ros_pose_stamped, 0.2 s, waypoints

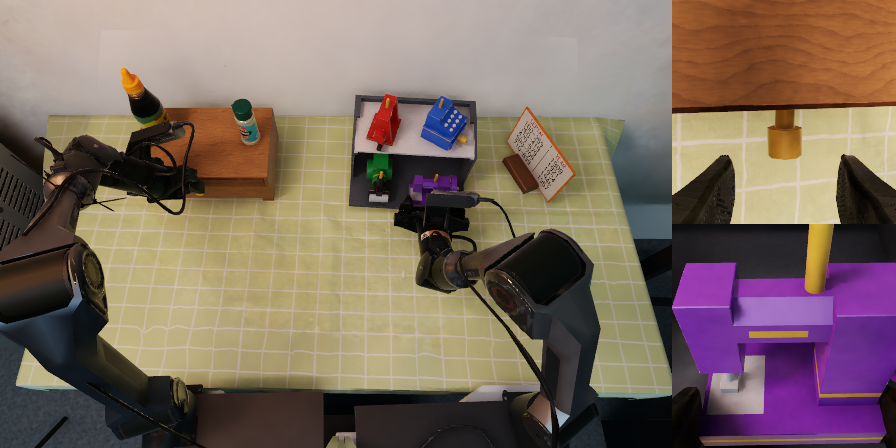R 406 -156 29, 85 -7 -53, -7 -100 1, 76. L 386 314 113, 26 -37 -89, 2 -92 39, 42. Camera -13 19 861, 40 2 -91, 2 -100 -1
right_pose: {position: {x: 0.4062, y: -0.1558, z: 0.0294}, orientation: {x: 0.873, y: -0.029, z: 0.486, w: 0.024}}
right_gripper: {position: 0.0760}
left_pose: {position: {x: 0.3860, y: 0.3143, z: 0.1128}, orientation: {x: 0.972, y: 0.034, z: 0.128, w: 0.196}}
left_gripper: {position: 0.0423}

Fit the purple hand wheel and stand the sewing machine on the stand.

right_pose: {position: {x: 0.4074, y: -0.1568, z: 0.0244}, orientation: {x: 0.872, y: -0.037, z: 0.488, w: 0.020}}
right_gripper: {position: 0.0354}
left_pose: {position: {x: 0.3893, y: 0.3080, z: 0.0962}, orientation: {x: 0.971, y: 0.030, z: 0.131, w: 0.196}}
left_gripper: {position: 0.0419}
